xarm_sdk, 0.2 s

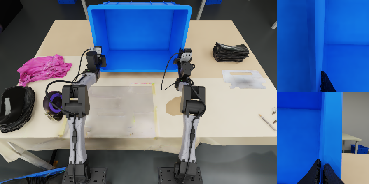R 683 -300 214, 95 1 31, 1 -100 0, 5. L 699 221 148, 96 -2 -28, -2 -100 0, 5. Camera -81 -23 849, 57 -1 -82, -1 -100 1
right.set_servo_cartesian([683.4, -300.5, 213.9, 0.5, -72.1, -180.0])
right.set_gripper_position(49)
left.set_servo_cartesian([698.8, 220.9, 148.2, 179.1, -73.5, -0.3])
left.set_gripper_position(49)

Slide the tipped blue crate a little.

right.set_servo_cartesian([684.4, -300.5, 211.0, 0.6, -72.3, -180.2])
right.set_gripper_position(0)
left.set_servo_cartesian([699.5, 221.9, 180.6, 179.6, -77.1, -0.4])
left.set_gripper_position(0)
